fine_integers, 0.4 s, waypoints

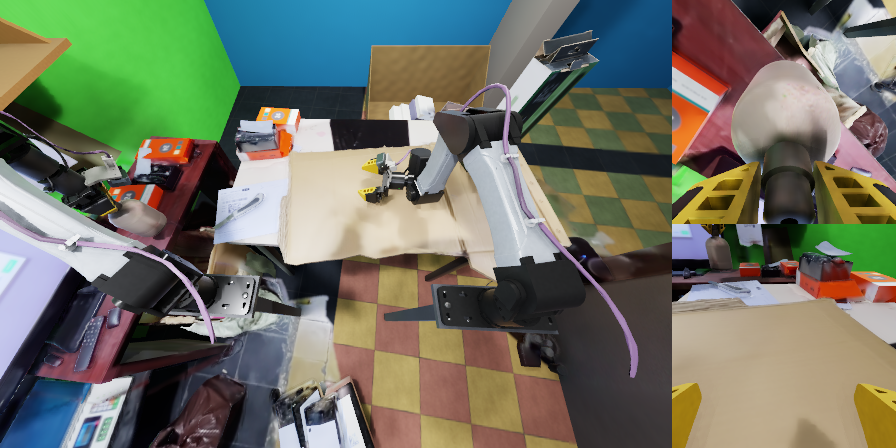R 400 -54 64, 13 98 -14, 99 -14 -1, 93. L 226 654 152, -3 -2 -100, -73 -68 3, 29. Camera -37 4 640, 42 4 -91, 5 -100 -2
39994,-5372,6366,-14227,-12273,-12265,9300,22598,65416,15210,28483,-12484,-220,2938

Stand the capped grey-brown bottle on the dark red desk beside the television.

39986,-5392,6376,-14294,-12246,-12317,9300,20285,71408,17736,29348,-10769,-111,0
